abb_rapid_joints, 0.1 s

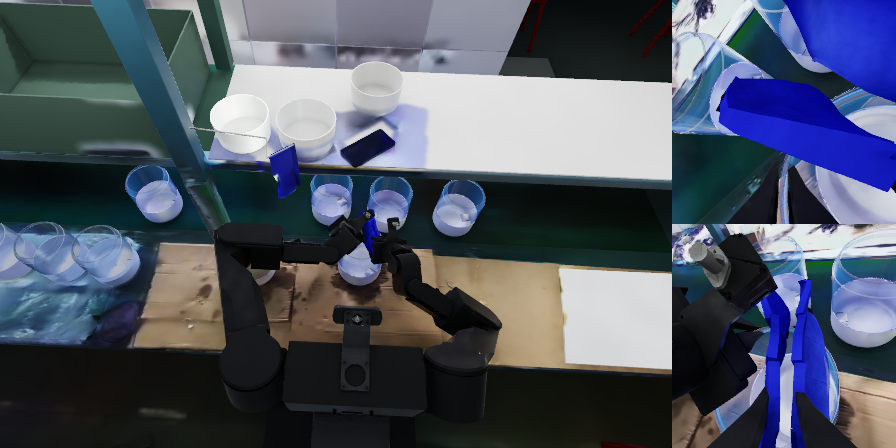R joints -37 26 51 -127 -35 -53 66, 432 -63 250, 73 41 -54, 33 -91 -25, 15. L joints 74 -20 -98 104 42 46 -70, 501 20 196, 69 -7 -72, -55 -70 -46, 6. Camera -146 40 1254, 53 2 -85, 5 -100 2
T_ROB_R: MoveAbsJ [-36.5,25.8,51.0,-126.5,-35.1,-53.2,66.5], vmax, fine, tool0;
T_ROB_R: g_MoveTo 14.6;
T_ROB_L: MoveAbsJ [73.7,-20.1,-97.7,103.5,41.8,45.5,-70.2], vmax, fine, tool0;
T_ROB_L: g_MoveTo 6.2;

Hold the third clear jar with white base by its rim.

T_ROB_R: MoveAbsJ [-35.2,25.2,51.4,-127.0,-35.3,-53.4,65.8], vmax, fine, tool0;
T_ROB_R: g_MoveTo 0.0;
T_ROB_L: MoveAbsJ [74.4,-20.1,-98.9,103.6,43.5,45.9,-69.6], vmax, fine, tool0;
T_ROB_L: g_MoveTo 0.0;
